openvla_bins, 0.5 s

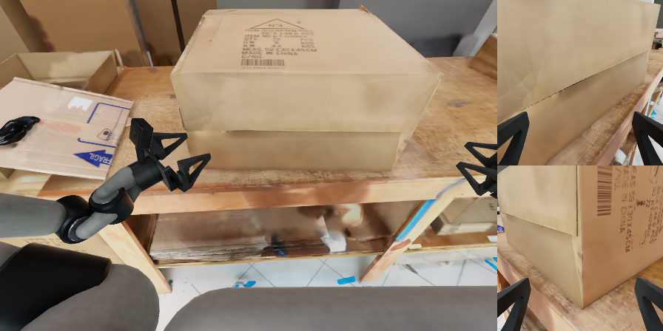R 512 -22 574, -74 -55 38, 66 -54 52, 89. L -119 -39 532, 75 -49 45, 67 53 -53, 90. Base. Camera 537, -1 -70 -71

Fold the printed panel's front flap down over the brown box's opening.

done
